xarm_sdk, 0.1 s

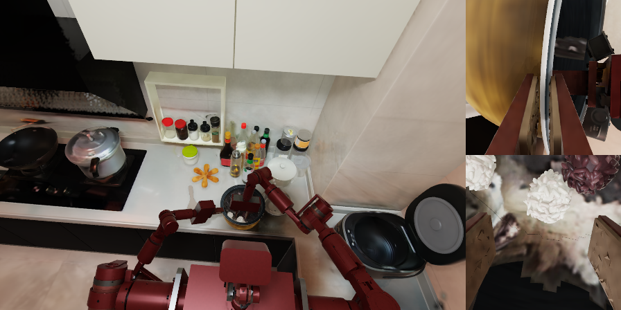R 449 -6 87, -16 12 -98, 3 -99 -13, 47. L 441 100 136, 38 -82 -42, 18 -38 91, 4. Camera -95 33 1224, 64 2 -77, 7 -100 3
right.set_servo_cartesian([448.7, -6.1, 86.6, -172.7, 8.6, 2.9])
right.set_gripper_position(539)
left.set_servo_cartesian([441.4, 100.5, 136.0, 114.8, 0.2, 25.1])
left.set_gripper_position(51)

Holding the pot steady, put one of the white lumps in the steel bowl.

right.set_servo_cartesian([447.2, -5.3, 84.7, -172.7, 8.7, 2.9])
right.set_gripper_position(543)
left.set_gripper_position(0)
